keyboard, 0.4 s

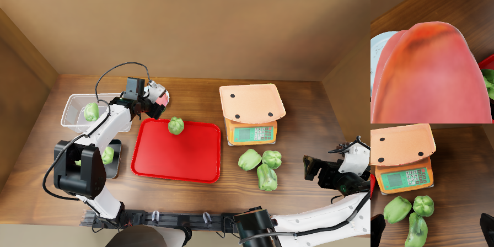R 413 534 162, 9 64 76, 99 1 -12, 95. L -129 682 470, 35 76 55, 78 9 -62, 78. Camera 845, 0 88 48, 100 0 0

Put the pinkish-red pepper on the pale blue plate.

L> a30 f11 w77 k3 q2 j1 x6
